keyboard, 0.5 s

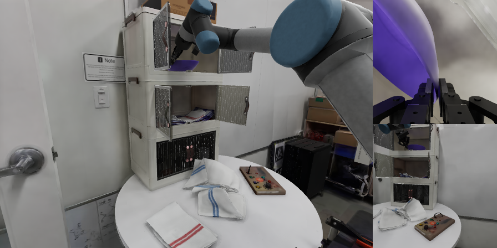R -68 -94 929, -44 59 68, -29 63 -72, 5. Camera 538, 0 23 97, 100 -1 0

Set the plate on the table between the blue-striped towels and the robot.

> d17 r9 s28 x5
